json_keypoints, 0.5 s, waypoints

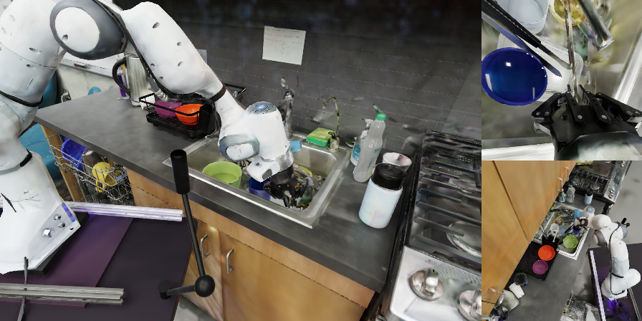R 712 133 86, 32 10 -94, 94 -18 30, 25. Camera 594 -501 644, -5 84 -54, 100 7 1
{"arm": {"points": [674.1, 121.4, 198.8, 691.5, 136.9, 79.0, 733.3, 128.8, 92.3]}}

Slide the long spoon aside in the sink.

{"arm": {"points": [676.1, 123.5, 197.0, 705.8, 137.6, 81.2, 724.5, 133.9, 87.2]}}
